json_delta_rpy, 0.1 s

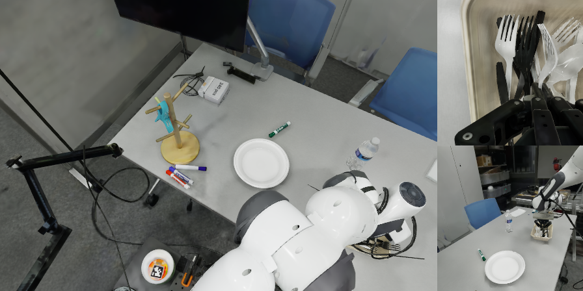R 581 -324 43, 0 0 -100, 98 20 0, 5. Camera 120 -36 1068, 43 26 -87, 51 -86 0

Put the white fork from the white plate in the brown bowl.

{"arm": {"grip": 0.03}}
